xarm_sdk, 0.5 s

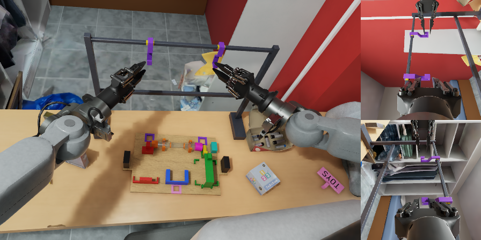R 552 -49 311, 77 64 -1, 1 0 100, 25. L 550 173 317, 73 -68 0, 0 0 -100, 33. Camera 15 232 873, 53 -20 -83, -16 -98 14
right.set_servo_cartesian([551.8, -49.0, 311.3, 90.5, -0.1, 129.7])
right.set_gripper_position(235)
left.set_servo_cartesian([550.3, 172.7, 316.9, -89.9, 0.0, -132.9])
left.set_gripper_position(312)

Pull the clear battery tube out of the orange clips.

right.set_servo_cartesian([546.0, -53.5, 312.7, 90.2, -0.1, 129.6])
right.set_gripper_position(231)
left.set_servo_cartesian([550.4, 172.8, 316.9, -89.9, 0.0, -132.8])
left.set_gripper_position(326)
